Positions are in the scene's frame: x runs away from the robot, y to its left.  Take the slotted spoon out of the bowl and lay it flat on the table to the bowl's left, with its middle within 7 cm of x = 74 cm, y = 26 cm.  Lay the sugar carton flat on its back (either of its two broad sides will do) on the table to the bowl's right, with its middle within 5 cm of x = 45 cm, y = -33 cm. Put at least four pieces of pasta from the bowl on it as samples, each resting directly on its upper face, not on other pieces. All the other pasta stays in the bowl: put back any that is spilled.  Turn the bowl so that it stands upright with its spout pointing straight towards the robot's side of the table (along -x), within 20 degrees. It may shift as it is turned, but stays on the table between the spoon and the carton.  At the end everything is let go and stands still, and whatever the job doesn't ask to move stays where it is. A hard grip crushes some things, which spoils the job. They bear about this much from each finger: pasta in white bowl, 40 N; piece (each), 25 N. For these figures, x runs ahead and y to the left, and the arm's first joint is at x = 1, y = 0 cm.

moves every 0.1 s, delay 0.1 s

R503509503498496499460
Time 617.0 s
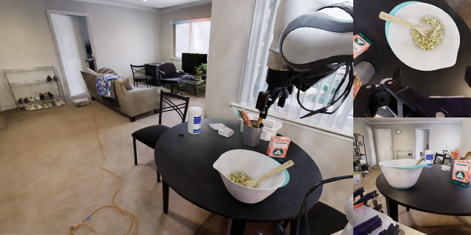C525 R583558387517595525415527454087e629510265

R506519506496493497460
R509531511493488495461
R512540515491485494471
R511535516492486495480
R511537517491485494489
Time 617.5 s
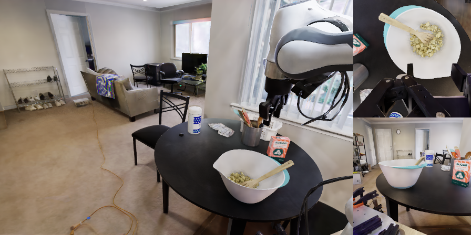C525 R586568389519596519422526443047e629508269

R511538517491483494500
R510534515492484494500
R511536516492484494500
R511538517491483494500
R510534516492484494500
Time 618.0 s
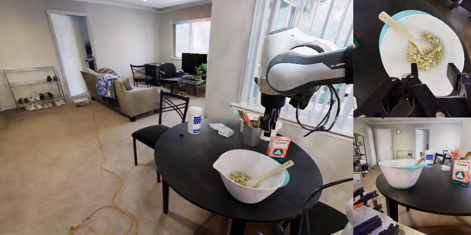C525 R590582393522597512436524427046e628503278

R511537517492484494500
R511539517491483494500
R510535516492484494500
R511537516491484494500
R511539518491483494500
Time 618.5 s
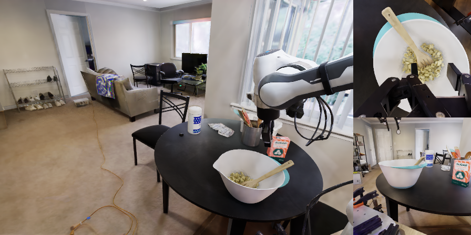C525 R595596397528596506452519415046e625499288

R510535516492484495500
R511538517491484494500
R512540518491483494500
R511535517492485495500
R511535517492485495500
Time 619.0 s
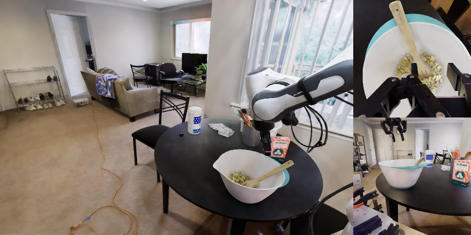C525 R599610401534594501470512405046e621496301

R510532517492486495500
R510529517493487495500
R507520515495490496500
R506516516496491497500
R506512516496492497500
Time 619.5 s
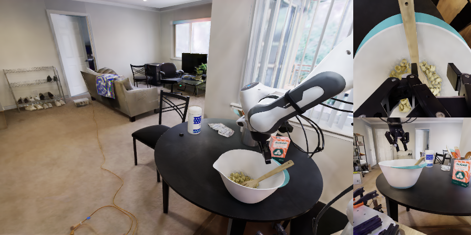C525 R601621404539592498483505402046e617496312

R507511515497493498500
R506510515497494498500
R506509514498494498500
R506508514498494498500
R506507513498495498500
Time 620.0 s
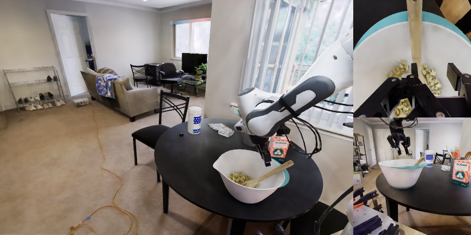C525 R603625405541591497489502401046e615496317

R506507513498495499500
R505505513499496499500
R505503512499497499500
R504501511
R503499511
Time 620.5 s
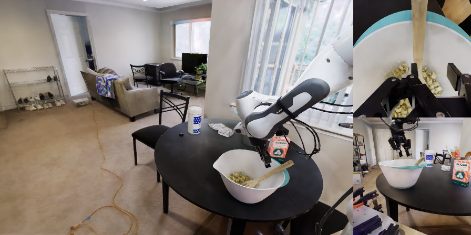C525 R603627406542591496492500400046e615496320

R503499510
R504498510
R503499508
R502500505
R501500503
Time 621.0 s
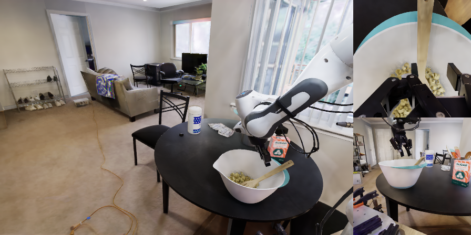C525 R604627408543590497493500400046e614496322

hold
hold
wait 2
R505510499500499500500
R511520499500498499500
R517531497
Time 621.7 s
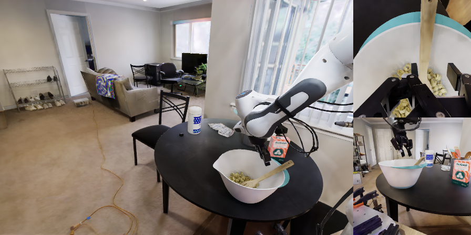C525 R605628410543590498495500400046e614497324

R519535495500499498500
R517533494
R513528494
R509522494
R507518495
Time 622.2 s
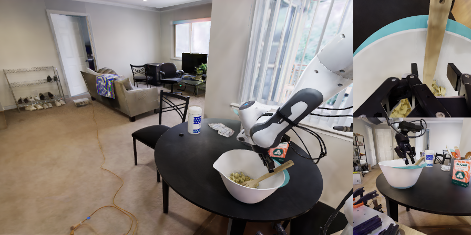C525 R611639409545589498498499400046e613498330

R505514495
R504512495
R504511495
R504511495
R505511494
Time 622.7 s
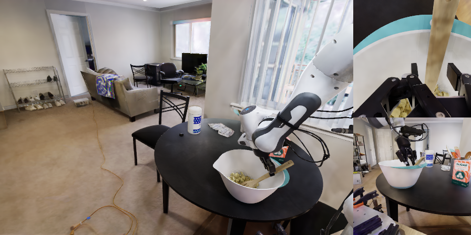C525 R613643410545589498498499400046e612499334

R504510494
R502507494502502500460
R501504494502502500460
R500502495502503500460
R500502495502503500467
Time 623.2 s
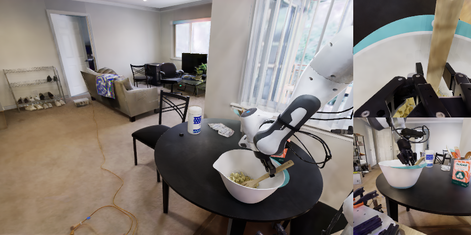C525 R614645409545589498498499400024e612499335

R500502495502503500476
R500502495502502500479
R499501495501502500479
R499501495500501500479
R499501495
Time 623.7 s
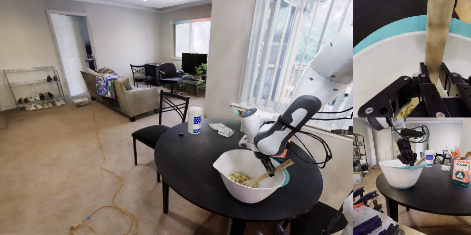C525 R615645409545589499497500400021e612499335

R499501495
R499501495
R499501495
R499501495
R499501495
R499501495
R499501495
R499501495
R499501495
R499501495
R499501495
R506492495
R513483494
R519471494500501502490
R523461494500501503490
R515450494500504508490
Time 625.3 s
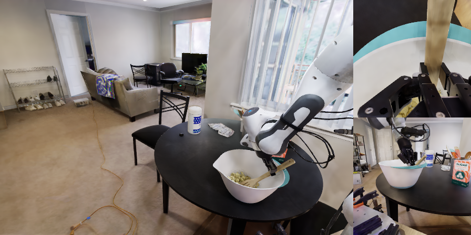C525 R618642410545589499495502400021e614498330

R503443493500508514490
R488437494501510519490
R479435494501511522490
R468441498502513522490
R458448503503514522490
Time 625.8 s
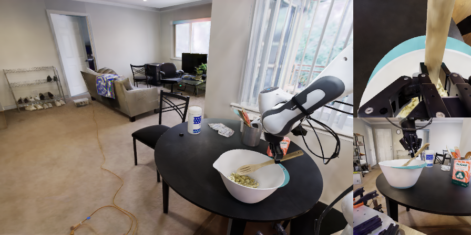C525 R616623411525597498478504403021e619496315

R450464509503513518490
R447477513502511514490
R446488515501511511490
R457493512500509508490
R456498516500509507490
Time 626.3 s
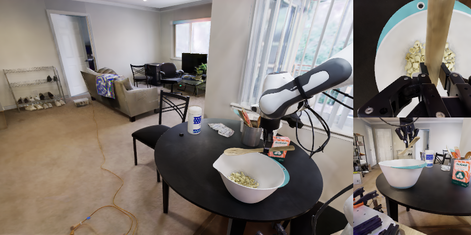C525 R601615414509600502462505408021e621496310

R454501520501510507490
R449502524502511507490
R456502520501508506490
R454502521500508506490
R452502522501509507490
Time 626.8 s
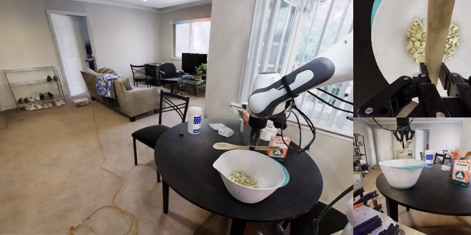C525 R588616420504600505450507413021e618496316

R447501524502511507490
R455501520501508506490
R453502520501508506490
R451502521501509507490
R447502524501511507490
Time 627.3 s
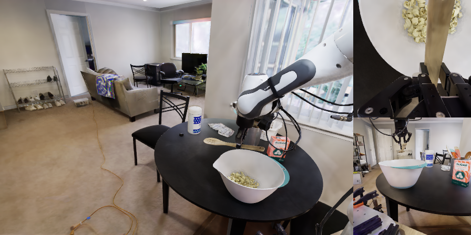C525 R575617427499599510439507421021e614497323

R455502519500508506490
R453502520501509506490
R451503521501510506490
R446503523502511507490
R454502519501508506490
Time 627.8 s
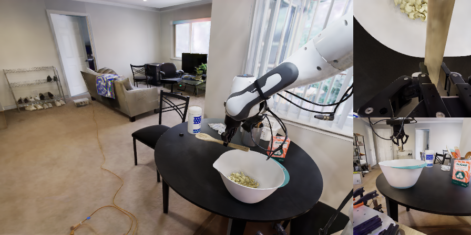C525 R561619434495599515429507430021e609498330

R453503520501508506490
R452504521501509506490
R448504524501510506490
R455504519501508505490
R455508520501507504490
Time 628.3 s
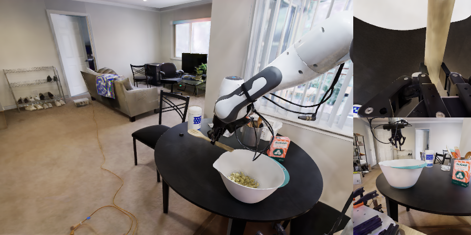C525 R547621440491598519420504440021e604501337

R454511521502508504490
R451514524502508504490
R459512520501506503490
R460518520501506502490
R461523521502506502490
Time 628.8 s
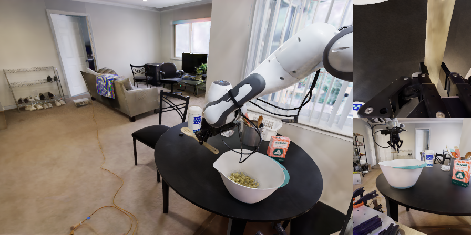C525 R534625445488597523414501449021e598506345

R459527522502506502490
R466523518501504502490
R468528518501503501490
R471531518501503500490
R470536518501503500490
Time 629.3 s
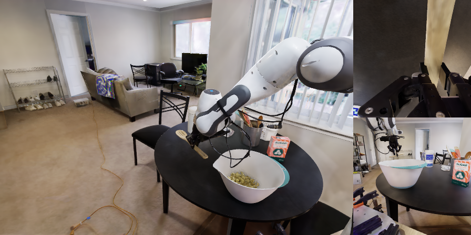C525 R525636450487596525411500455021e591513353

R474530516
R475533515
R476536515501501499490
R475540515
R478533513
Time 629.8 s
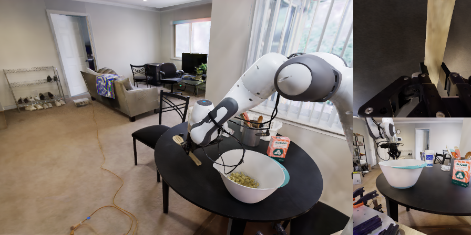C525 R519649453487596526409499458021e584521360

R477535514501500499490
R477536515
R478533514501501499490
R479533513
R481530512
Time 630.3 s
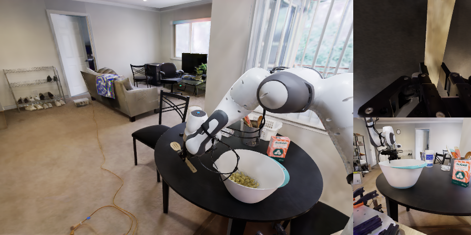C525 R514663455488596526408499460021e578531365

R483523511
R486519510
R488515509
R489513508
R490511507
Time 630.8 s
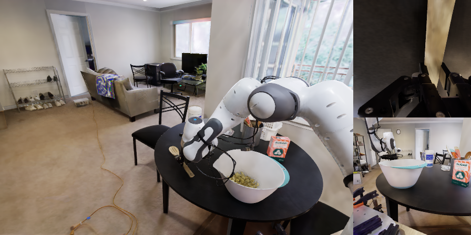C525 R512671456488596526408499460021e575538368

R491510506
R491509506
R491509505
R491509505
R491507505
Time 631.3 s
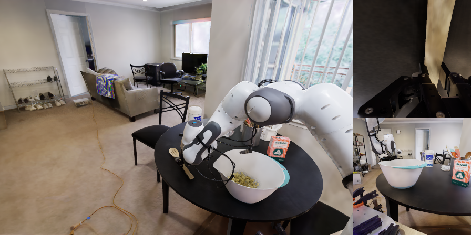C525 R512674456488596526408499460021e574540369

R491504505
R492501505
R492500505
R492499505
R493500503
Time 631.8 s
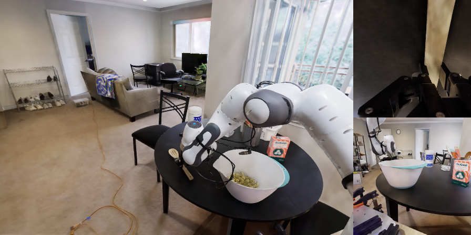C525 R511675457488596527409500460021e573542369

R496501502
R499502500
hold
R502500500
R502500499
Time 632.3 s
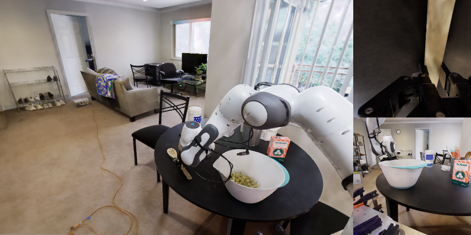C525 R509675458488596527409500459021e572543369

hold
hold
hold
R501499499500500500518
R501499499500500500518
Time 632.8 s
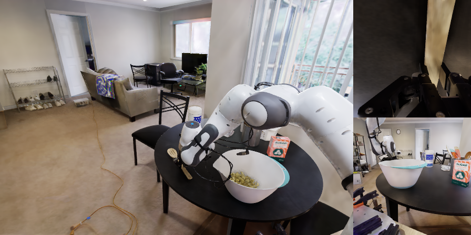C525 R510675458489596527409501459021e572543369

R501497498500500500518
R501494498500500500511
R503482494
R505469491
R511448488499503500500
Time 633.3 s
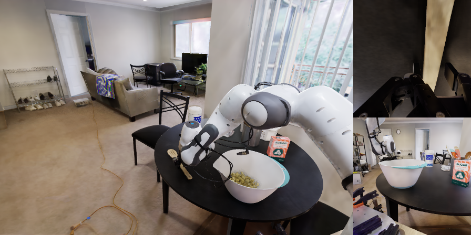C525 R509674458488595527409501459039e573540368

R518431483497506499500
R526420483496510499500
R531415483495513498500
R536418483494517498500
R538423482493519498500
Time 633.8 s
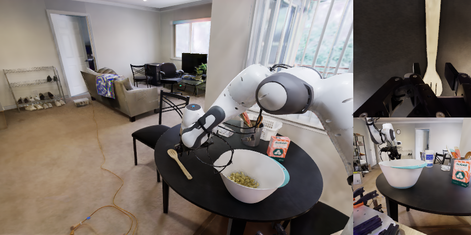C525 R515647459494596526404502471039e579526361

R540437480492522498500
R540450478492524499500
R539466478491526499500
R537477478491527499500
R535486478491527500500
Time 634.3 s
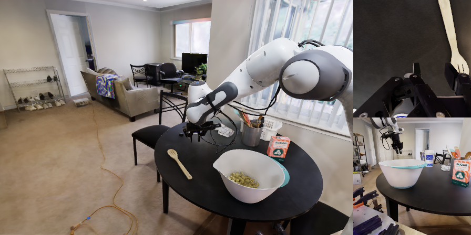C525 R531627457507598518400506502039e586515353

R533491479491527500500
R532495480491527500500
R531496480491526500500
R529498481491526500500
R528500482491527500500
